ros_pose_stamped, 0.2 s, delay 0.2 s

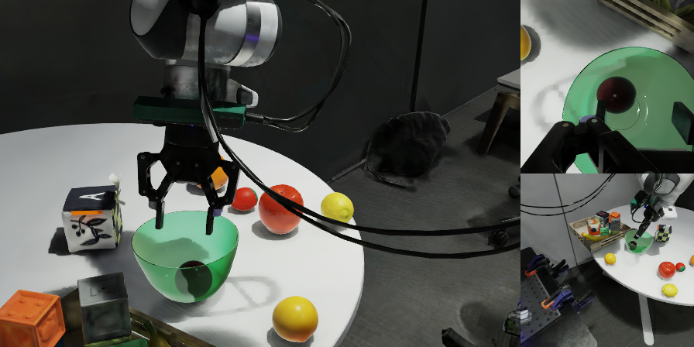R 650 -71 107, -8 35 -93, 92 38 6, 66. Camera 197 559 576, 42 -79 -45, -88 -47 0
pose: {position: {x: 0.6502, y: -0.0706, z: 0.1074}, orientation: {x: -0.544, y: -0.818, z: -0.127, w: 0.134}}
gripper: {position: 0.0662}

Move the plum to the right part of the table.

pose: {position: {x: 0.6498, y: -0.0670, z: 0.0661}, orientation: {x: -0.421, y: -0.895, z: -0.047, w: 0.143}}
gripper: {position: 0.0653}
